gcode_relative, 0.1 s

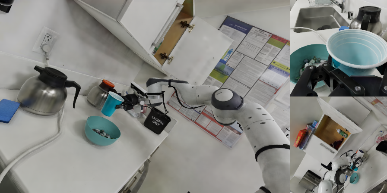R 686 244 146, -19 92 -33, 98 20 0, 82. Camera 68 667 380, 70 -70 -14, -53 -65 54

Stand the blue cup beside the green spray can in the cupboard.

G91 G1 X-0.2 Y-1.2 Z5.9 A0.0 B0.0 C0.0 S81.1
